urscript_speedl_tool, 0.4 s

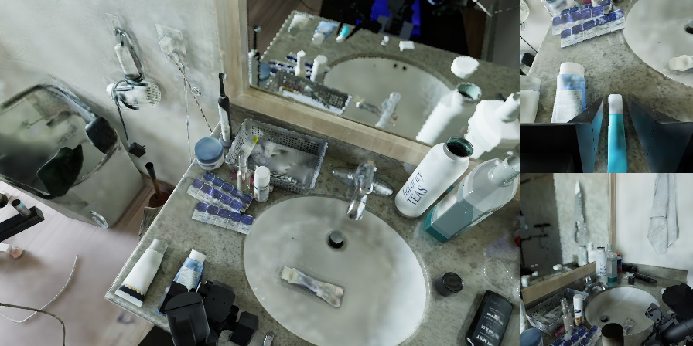R -95 730 147, 3 69 72, 90 29 -32, 30. Camera 755, 0 86 52, 100 0 0

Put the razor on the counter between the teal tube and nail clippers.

speedl(in_tool([0.209, -0.019, -0.063, -0.15, 0.05, 0.14]), a=5)
rq_move(122)
